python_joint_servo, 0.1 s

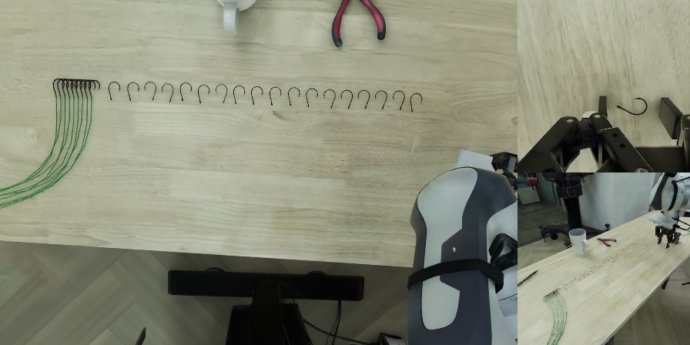R joints -8 50 -24 -107 36 149 48, 508 -329 13, -1 1 -100, 97 -23 -2, 54. Camera 645 -10 751, -15 2 -99, 1 -100 -2
arm.servo_j([-0.146, 0.880, -0.410, -1.862, 0.627, 2.607, 0.831])
arm.gripper.move(0.054)

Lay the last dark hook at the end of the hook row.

arm.servo_j([-0.151, 0.875, -0.401, -1.876, 0.629, 2.630, 0.813])
